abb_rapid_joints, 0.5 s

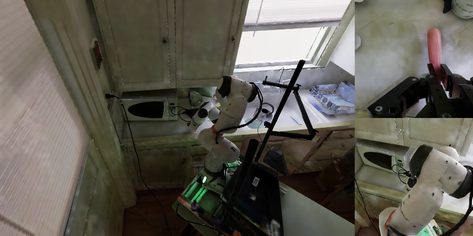R joints -95 29 45 -139 -145 168 -59, 378 -297 28, 42 -28 -87, -58 -82 -2, 15. Camera -270 655 1197, 48 -55 -69, -76 -65 0
MoveAbsJ [-94.6,28.6,44.9,-139.2,-144.9,168.0,-59.4], vmax, fine, tool0;
g_MoveTo 14.9;

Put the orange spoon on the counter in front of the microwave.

MoveAbsJ [-81.2,21.1,45.9,-139.0,-127.4,170.6,-66.9], vmax, fine, tool0;
g_MoveTo 0.0;
